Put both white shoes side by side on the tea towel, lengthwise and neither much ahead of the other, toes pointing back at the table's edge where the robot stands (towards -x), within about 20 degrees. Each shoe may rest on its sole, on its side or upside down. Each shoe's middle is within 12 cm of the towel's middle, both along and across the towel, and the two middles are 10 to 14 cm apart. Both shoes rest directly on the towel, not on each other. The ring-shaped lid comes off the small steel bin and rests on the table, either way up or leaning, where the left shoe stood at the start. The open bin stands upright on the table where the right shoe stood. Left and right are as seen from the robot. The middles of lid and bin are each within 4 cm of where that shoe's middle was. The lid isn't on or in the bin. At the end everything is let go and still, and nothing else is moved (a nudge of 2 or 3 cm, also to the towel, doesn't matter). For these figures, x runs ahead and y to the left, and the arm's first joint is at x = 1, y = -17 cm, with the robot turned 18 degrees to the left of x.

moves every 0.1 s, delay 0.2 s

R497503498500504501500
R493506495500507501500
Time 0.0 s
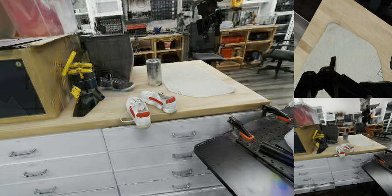C528 R570530429529596499426522436087e614429334

R483516489501518504500
R474524482501527506500
R461536474503540508500
R453544469504550509500
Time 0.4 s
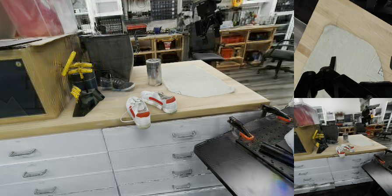C528 R568532428527596496420520444087e613429335

R447549465506556510500
R445552462507560510500
R444553460509561508500
R444552459510562507500
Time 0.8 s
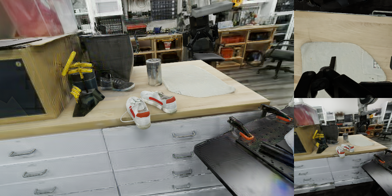C528 R554544419514599490401513490087e610429337

R443551458509558505500
R443549457508553504500
R447543461505542502500
R452537467504532501500
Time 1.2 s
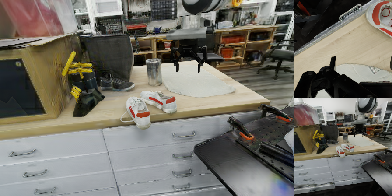C528 R537560407502600496413504549087e606430339

R464526478502521500500
R473518487501513500500
R482509496500508500500
R489503501501504501500
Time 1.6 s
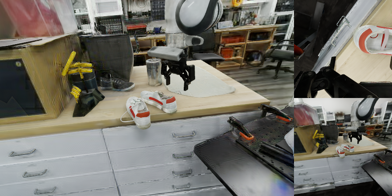C528 R524571396501600500432501574087e600431345

R493501503
R495500502
R496499502
R496500501
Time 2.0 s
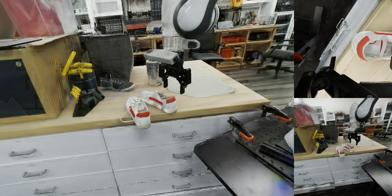C528 R521573395500600499435500576087e598432347

R497500501
R497500500
R498500500
hold
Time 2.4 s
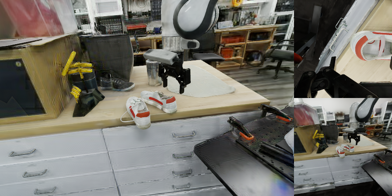C528 R521573396500600500436499577087e598432347

hold
hold
hold
R500505500500501499460
R500510500500502499460
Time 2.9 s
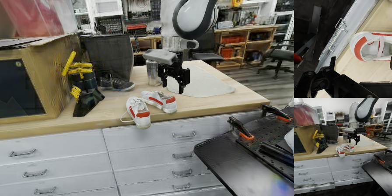C528 R520573396500600500436499577087e598433347

R499518500499503500461
R498524500499503500470
R499528501499502500479
R500530502499501500488
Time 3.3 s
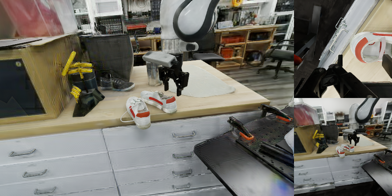C528 R520575395500600501437500578062e596433349

R500527503
R500523504
R500518503
R500514503
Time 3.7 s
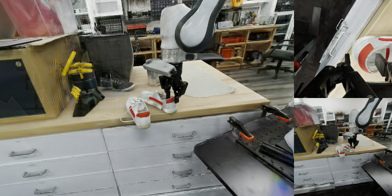C528 R520583395500600500438500578045e593436355

R500508503
R500504503
R500501503
R500500503
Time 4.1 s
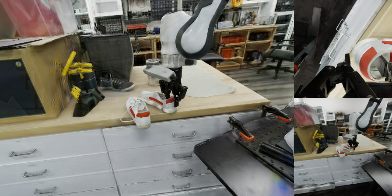C528 R520587395500600499438501579045e591438359

R501500502501500500460
R501500502501500500460
R501500501501500500460
R501500501500500500465
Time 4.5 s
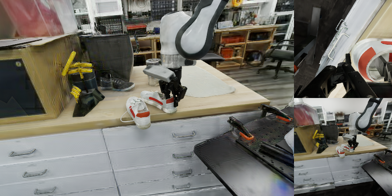C528 R520588396500600500438500579039e590438359

R502500499500500500474
R501500499500500500475
R501500499500500500475
R501500499500500500475
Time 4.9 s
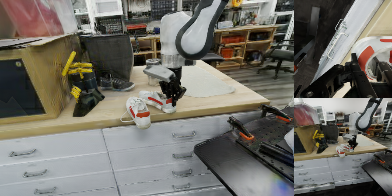C528 R520588396500600500438500579024e590438359

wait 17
R501493499
R501486499
R503469502500498499490
R504452506500496500490
R510448523500485500490
R518450538501475500490
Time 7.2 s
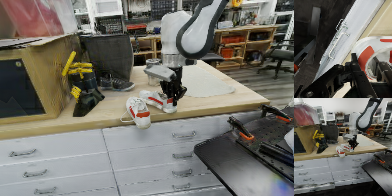C528 R521586395500600499438501579024e591437357

R530464558501462500490
R536477570500454500490
R527486557499464500490
R526490562498461500490
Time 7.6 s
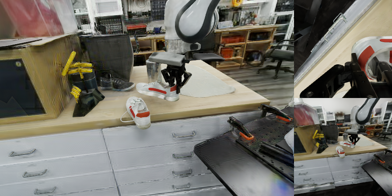C528 R526576405500600501420500560024e597434352

R513492544498471500490
R516493555498463500490
R509494544498472500490
R514495561498463500490
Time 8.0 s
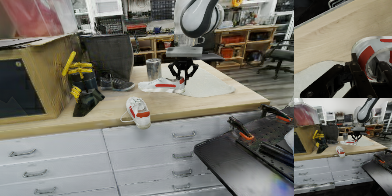C528 R536574420501600502404500528024e600434355

R519495576498453500490
R520496592498444500490
R521497604498440500490
R515499609498438500490
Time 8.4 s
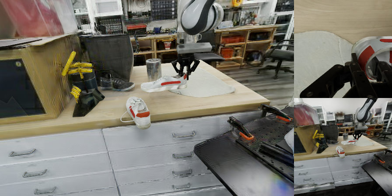C528 R541573432500600501400500496024e601435360

R508500610498437500490
R500501610498438500490
R494501609498438500490
R491501602497443501490
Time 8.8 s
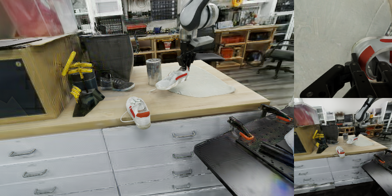C528 R549573459501600502421502439024e603442374

R491500596497448501490
R493502583497457502490
R495503573497464502490
R497509557498474502490
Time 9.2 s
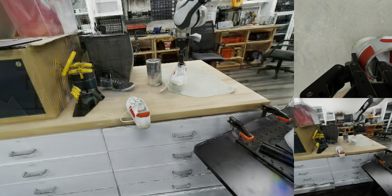C528 R548573488502600502475502403024e602458392

R499515545498481502490
R500518532498487502490
R501518523498492501490
R502514517498495501490
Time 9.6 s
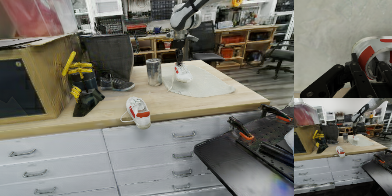C528 R547577502501600501501501400024e601471402

R502509513498497501490
R503504512
R504501511
R505498510
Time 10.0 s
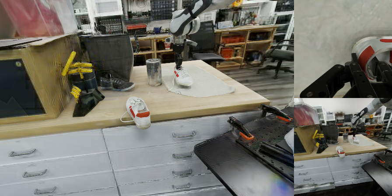C528 R546584505500600500506500400024e600478405

R505496509
R506495509
R506494509
R506494509
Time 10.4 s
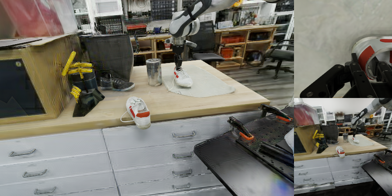C528 R545585505500600500506500400024e599479405

R505495508
R503496506
R502498504
hold
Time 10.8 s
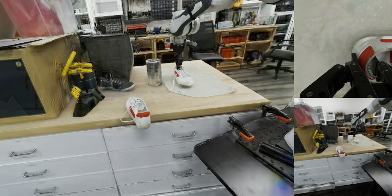C528 R546584506501600500507500400024e599480406

hold
hold
hold
hold
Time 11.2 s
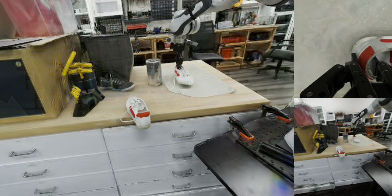C528 R547584508500600499507499400024e600482406

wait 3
R497499502501502500490
R493499505501504500490
R489499509501506500490
R484500513500509499490
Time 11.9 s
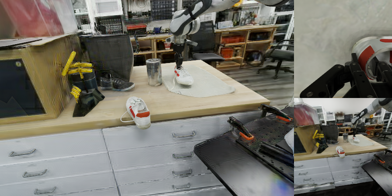C528 R547584508500600499507499400024e600482406

R482501514500509499490
R482503514500509500490
R485504513501508500490
R488504512501507500490
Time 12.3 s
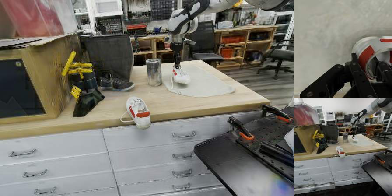C528 R544583509500600499503499400024e598485407

R492503510501506499490
R495502507501505499490
R496502505501504499490
R497501503501503499490
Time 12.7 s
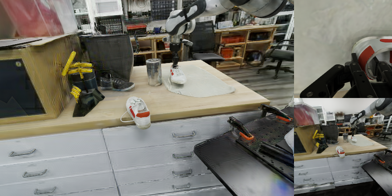C528 R541583512499600499498499400024e595490408

R497501503501503499490
R497501502
R496501501
R496501500
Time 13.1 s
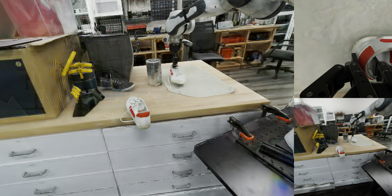C528 R541584513500600500497500400024e594492408

R498500500
hold
hold
hold
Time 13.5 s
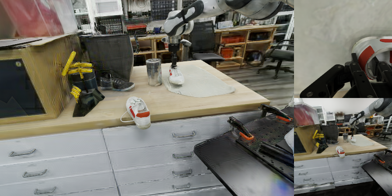C528 R540584513500600500495500400024e593492408

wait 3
R500502499
R500503499
R500505499
R500507499
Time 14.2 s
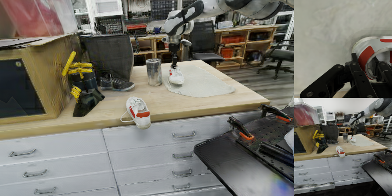C528 R540584513500600500495500400024e593493408

R500507500
R500506501
R500503502
R500501502
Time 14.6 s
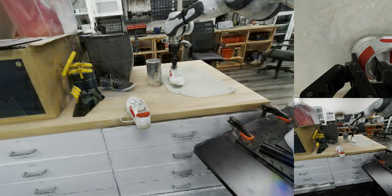C528 R540586512501600499495499400024e593493408

R500500503501499501522
R500500503501499501522
R500500503501499501522
R499501502501499501515
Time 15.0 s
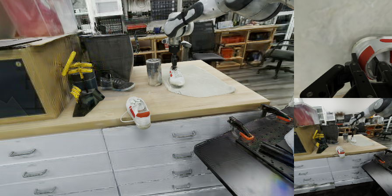C528 R540586512501600499494499400027e593494408

R499502501500499501507
R499503500
R499503499
R499503499
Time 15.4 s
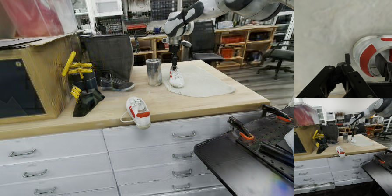C528 R540585513500600500494500400045e593494408

R499503499
R499502499
hold
hold
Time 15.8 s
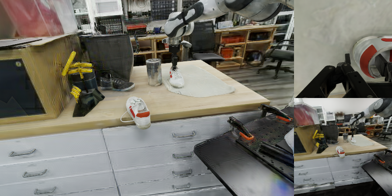C528 R540586513500600500495500400045e593494408

R499493500
R500487500
R500468499
R501451498
R501440485
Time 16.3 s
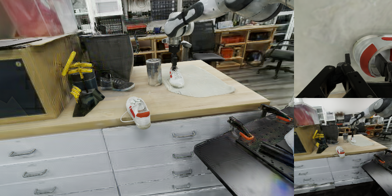C528 R540585513499600500495500400045e593493408

R502436472499498498500
R501451446498496497500
R503468423497495496500
R504485405498495496500
